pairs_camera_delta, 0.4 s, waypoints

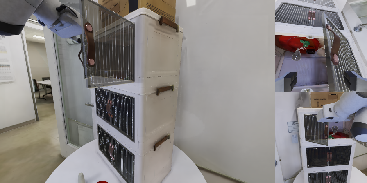R -231 -224 472, 49 37 79, -80 -17 57, 75. Camera 629, 1 -98 -20

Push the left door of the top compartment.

position x=+60 y=-3 z=+20 rotation rx=+0.3 ry=+1.6 rz=-2.4 grip=+3
